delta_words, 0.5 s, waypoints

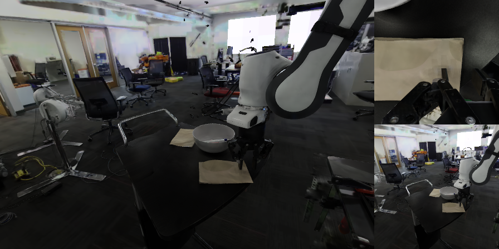R 178 374 468, -1 100 0, 100 1 -3, 40. Camera 401, -2 42 91, 100 5 0

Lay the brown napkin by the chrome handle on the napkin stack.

R down 1 cw 1 close 1
